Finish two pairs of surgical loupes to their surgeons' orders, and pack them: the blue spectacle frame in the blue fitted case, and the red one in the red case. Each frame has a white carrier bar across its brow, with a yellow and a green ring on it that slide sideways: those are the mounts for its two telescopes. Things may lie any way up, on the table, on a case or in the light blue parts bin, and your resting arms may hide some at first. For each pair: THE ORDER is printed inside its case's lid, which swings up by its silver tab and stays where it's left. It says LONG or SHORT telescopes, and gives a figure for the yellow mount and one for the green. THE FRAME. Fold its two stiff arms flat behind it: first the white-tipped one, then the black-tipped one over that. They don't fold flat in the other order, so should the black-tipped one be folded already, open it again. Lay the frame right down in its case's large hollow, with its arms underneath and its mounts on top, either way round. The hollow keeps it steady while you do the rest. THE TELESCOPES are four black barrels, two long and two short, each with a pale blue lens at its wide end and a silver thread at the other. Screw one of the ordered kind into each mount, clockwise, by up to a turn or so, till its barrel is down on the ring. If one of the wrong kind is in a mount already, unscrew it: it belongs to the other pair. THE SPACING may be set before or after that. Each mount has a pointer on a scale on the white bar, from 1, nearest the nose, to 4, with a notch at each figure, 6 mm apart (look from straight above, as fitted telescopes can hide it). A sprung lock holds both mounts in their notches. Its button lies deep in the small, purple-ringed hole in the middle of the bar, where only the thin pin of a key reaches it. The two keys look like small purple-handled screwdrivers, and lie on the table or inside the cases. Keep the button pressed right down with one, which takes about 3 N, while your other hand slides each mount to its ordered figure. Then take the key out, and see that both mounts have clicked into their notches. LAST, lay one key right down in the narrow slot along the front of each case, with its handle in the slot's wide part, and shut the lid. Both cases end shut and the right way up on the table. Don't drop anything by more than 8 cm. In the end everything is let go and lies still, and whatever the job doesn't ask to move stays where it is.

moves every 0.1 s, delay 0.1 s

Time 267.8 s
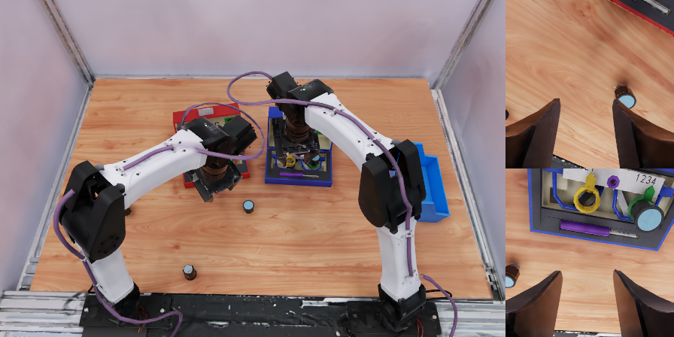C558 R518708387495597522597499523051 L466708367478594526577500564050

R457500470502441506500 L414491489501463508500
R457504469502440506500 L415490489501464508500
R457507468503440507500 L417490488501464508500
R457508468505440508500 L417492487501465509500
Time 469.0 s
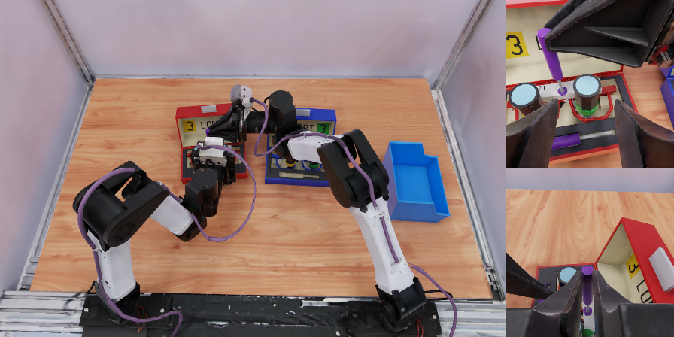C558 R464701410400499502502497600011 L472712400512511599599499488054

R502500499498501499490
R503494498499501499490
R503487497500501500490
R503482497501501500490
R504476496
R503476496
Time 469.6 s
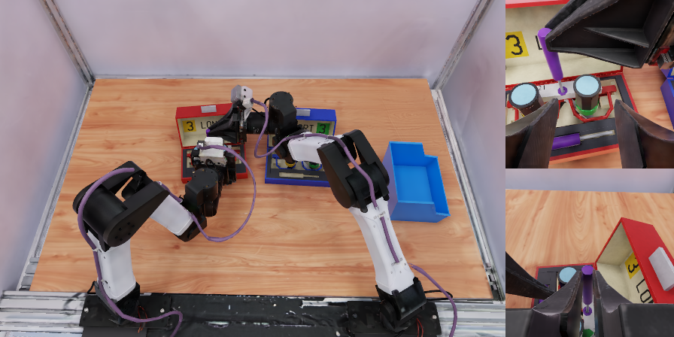C558 R464701410400498504504497600011 L472712400512511599599499488054

R503477496
R502478496
R502479496
R502479495
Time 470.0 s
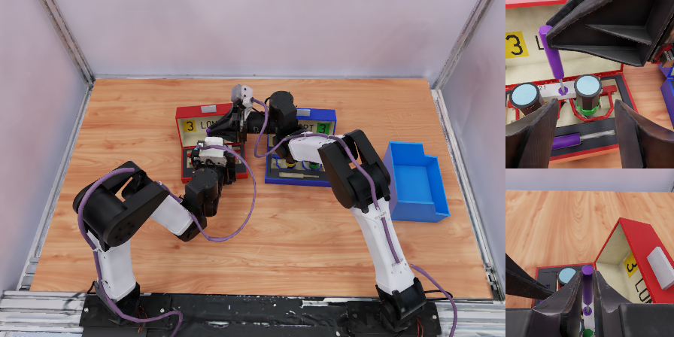C558 R464700410400499504504498600011 L472712400512511599599499488054

R502479495
R502480496
R501483496502499501490
R500483497503498502490
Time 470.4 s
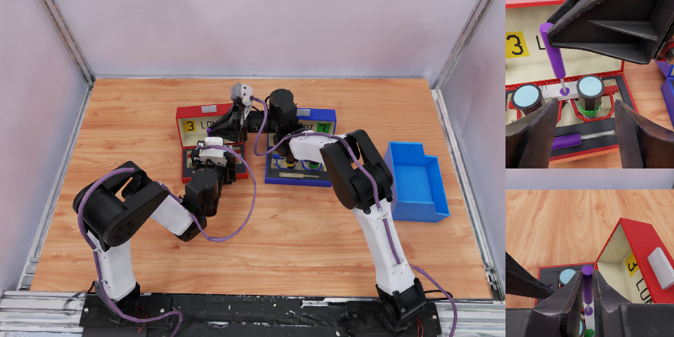C558 R465699410400501505505499600011 L472712400512511599599499488054

R500484497504498503490
R500486498504498503490
R499491499503499502490
R499495499502499502490
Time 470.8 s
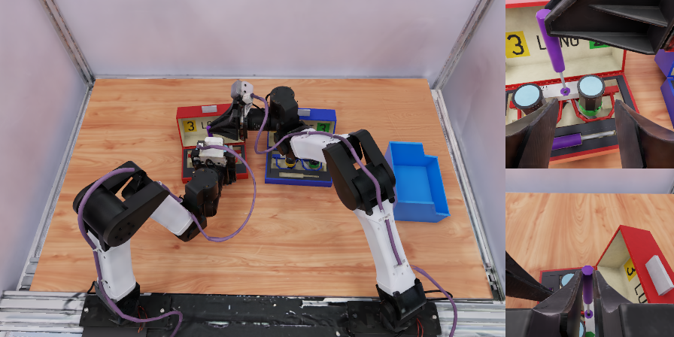C558 R465696409400500504504497600011 L472712400512511599599499488054

R499497500
R499497501
hold
hold
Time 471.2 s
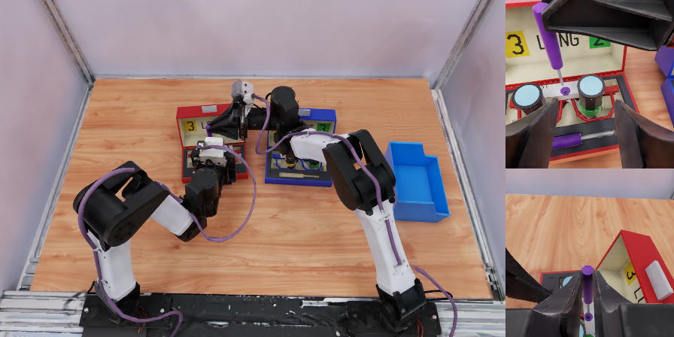C558 R465695409400498503503496600011 L472712400512511599599499488054

hold
R500502501
R500502501
R500502501
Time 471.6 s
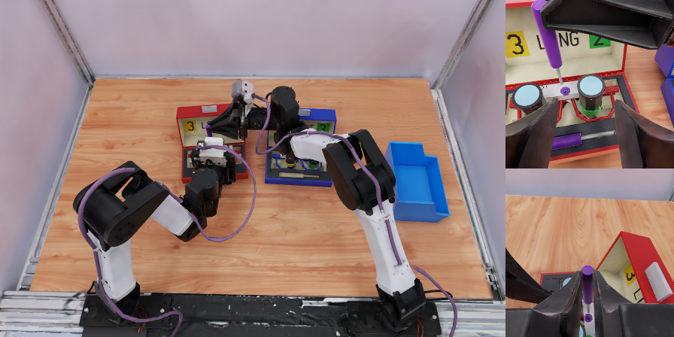C558 R465695409400498503503496600011 L472712400512511599599499488054

R500502501
R499502501
R499502501
R500502501
R500502501
R500502501
R500493500498500499490
R501484500496501498490
R509472499497501498490
R518461498498502498490
R523451497
R535454497503503501490 L501499494498499501490
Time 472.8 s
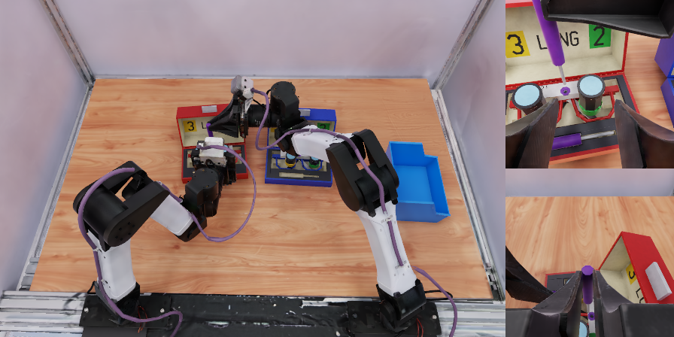C558 R468685409400499505505497600011 L472712400512511599599499488053

R542467496504504502490 L502499487495499502490
R547483494504504501490 L504498481493498502492
R536493495503503501490 L503494483494498501500
R537496494503503501490 L512493486493498499500
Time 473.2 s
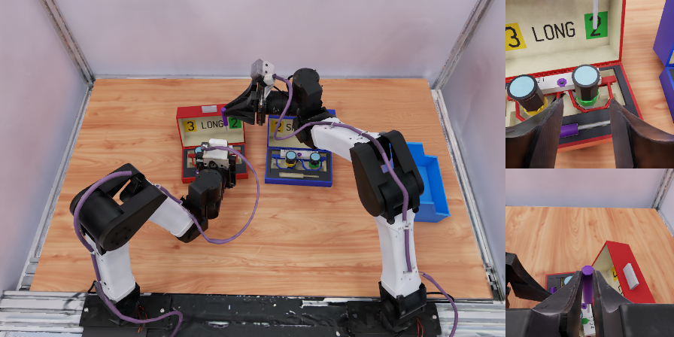C558 R480679409400498509510495599011 L474712396513516598599502487044

R539496492503503501490 L521498489491498500500
R546498490502504501490 L532498490490498500500
R537495493502504501490 L527495492492498499500
R538495494503504501490 L526497494492497499500
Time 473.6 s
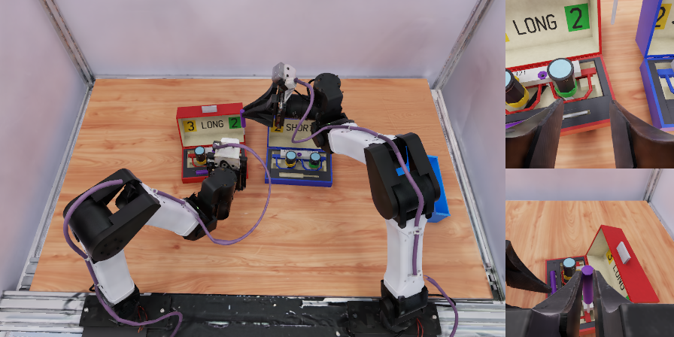C558 R493679409401497515515493599011 L484712393514524596599502485044

R537497492502503500490 L526501495491496500500
R544502490501504500490 L535499496491496500500
R536501492501503500490 L529502496492497501500
R538501493501504500490 L525509495491496503500
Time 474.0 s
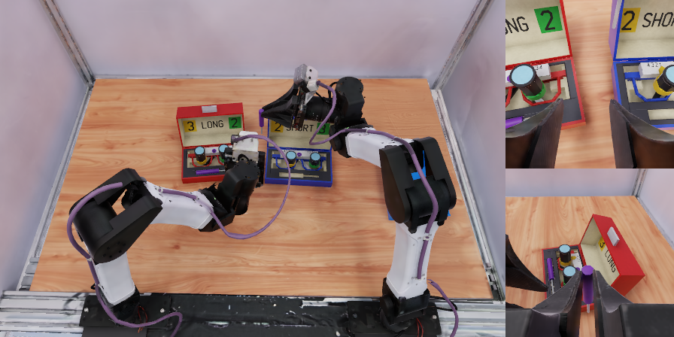C558 R505679408402497520520493598011 L495709393515530594599500485044

R537503492501503500490 L522512495491495504500
R543507490500504500490 L529509496491495504500
R534505491500503500490 L523506495494496503500
R532512492501503500490 L523508499494497503500
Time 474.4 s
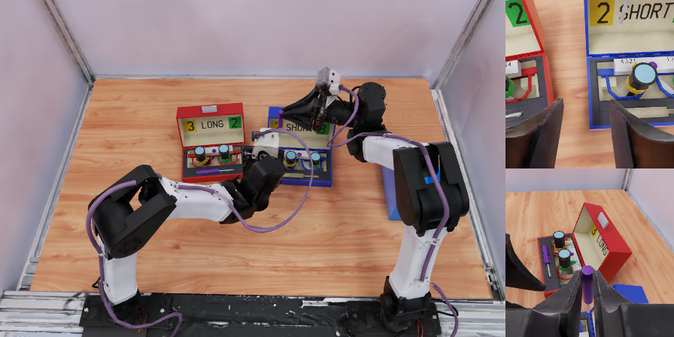C558 R517681408403497525526492596011 L505711393513536592599502485044

R527517491501502500490 L523511503494496504500
R527523489500502499490 L529511507495497503500
R521518492 L520508503496497502500
R515518495 L515508501497498502500
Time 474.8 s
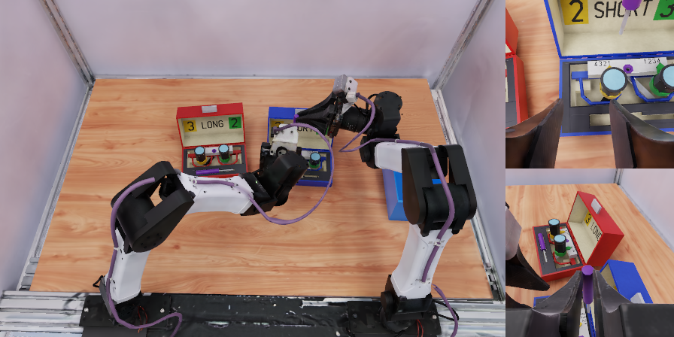C558 R523684407404497528528492596011 L514714395512540591599503485044

R507517495500501500490 L511506502497497502500
R505521495 L515504505498497501500
R505524496 L514504504498498501500
R505526498496501500490 L508502501499498500500
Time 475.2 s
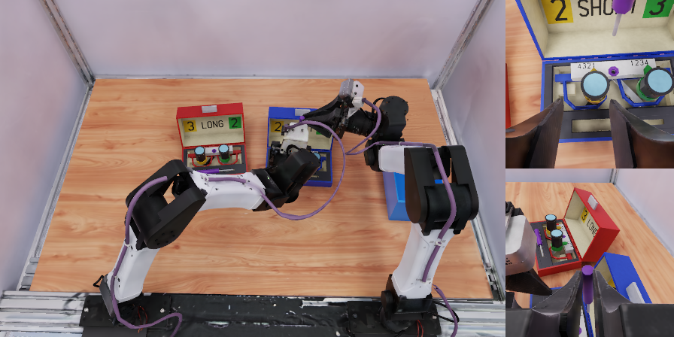C558 R524685406404496528528488595011 L518715397511542590599504486044

R504526499496502500490 L504499499
R503525498496502500490 L503496499501498498500
R503525498495502500490 L504494500501498497500
R503523498496502500490 L504494500502498496500
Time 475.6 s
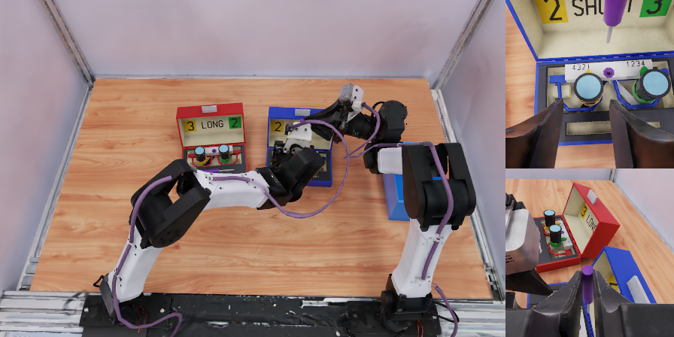C558 R525688406404496528528488595011 L519716397511543590599505486044

R503522498494502500490 L504494500502498496500
R503523498492502500490 L504495500501498497500
R503521498492502500490 L504495500501498497500
R503519498492502500490 L504495500501498497500
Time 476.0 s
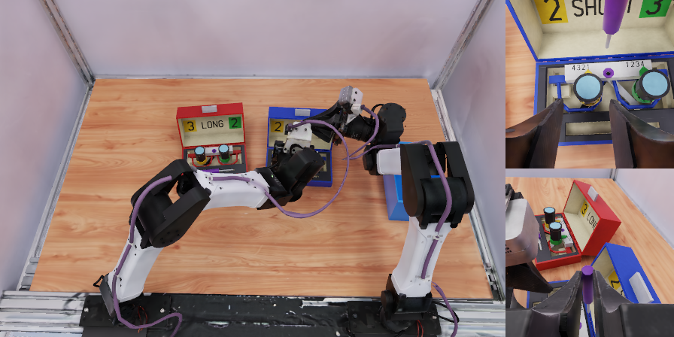C558 R525690406404496528528488595011 L519716397511543590599504486044

R503519498492502500490 L503496499501498498500
R503519498492502500490 L501498499
R503519498492502500490
R503519498492502500490 L498500501
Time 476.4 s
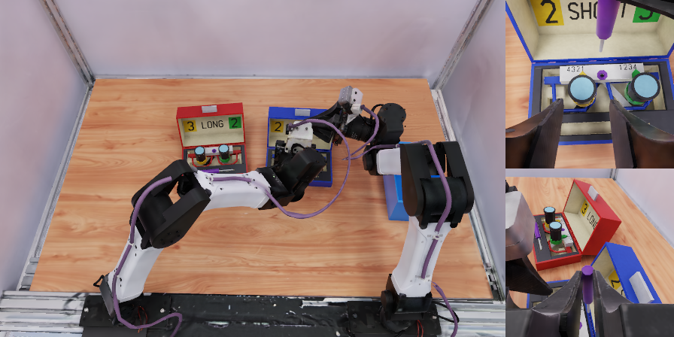C558 R525690406404496528528489595011 L521715397512542590599501487044

R503517498493502500490 L498500501
R502512500495502500490 L498501501
R502504501 L498501500
L498502500
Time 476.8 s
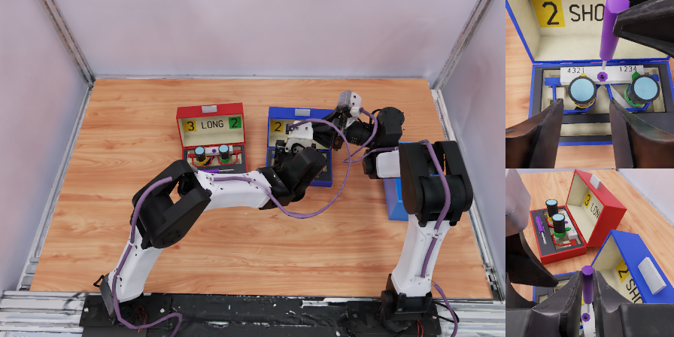C558 R526695405405498530530495595011 L520714397511541590599501488044

L498501500
L499501500
hold
hold
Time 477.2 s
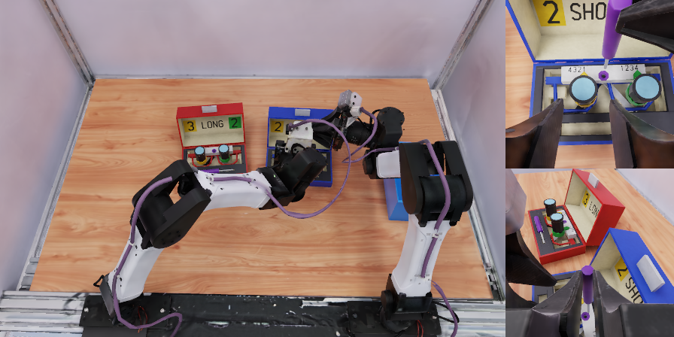C558 R526695406405498530530496595011 L520715397510542590599502488044

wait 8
R498501499500499500490
R497503498
R496505498499499500490
R496508498498499500490
R497508498
R497507498
R498507499
R497507498
R498507499
R498507499
R498507499
R498505499
R498502499
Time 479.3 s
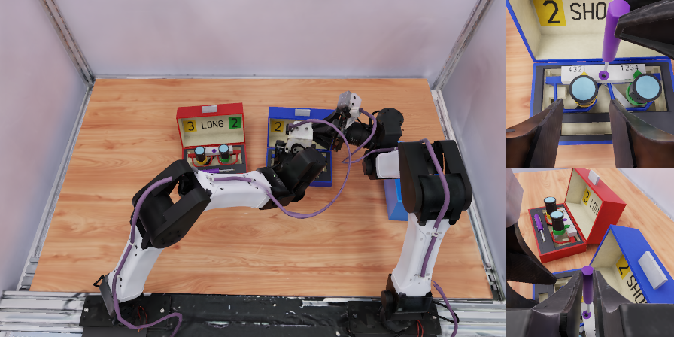C558 R526697406405498530530498595011 L520715397510542590599502488044

R498499499
R498499499
R498499499
R498499499
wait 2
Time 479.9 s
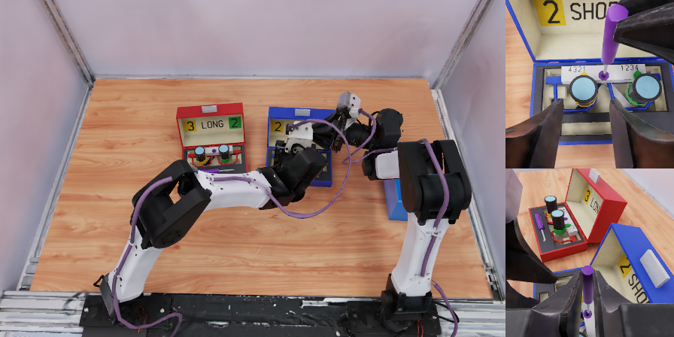C558 R525697405405498530530497595011 L520715397510542590599502488044

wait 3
R501501501
hold
R501502501
R501504501
R501505502498500500490
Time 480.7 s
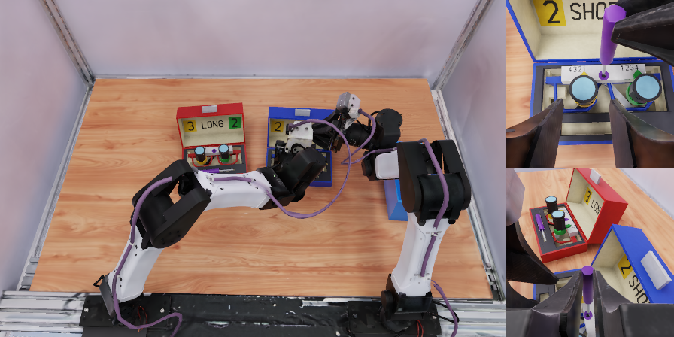C558 R525697405405498530530497595011 L520715397510542590599502488044

R501505502
R502505502
R502504502
R502505503
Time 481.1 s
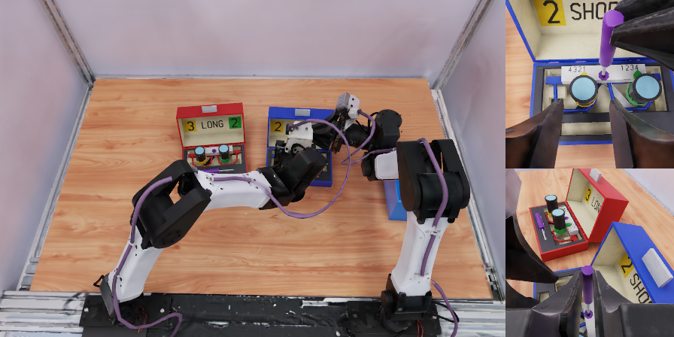C558 R525698405405499530530498595011 L520715397510542590599502488044

R502505503
R502504503499500500490
R502503503
R502502503
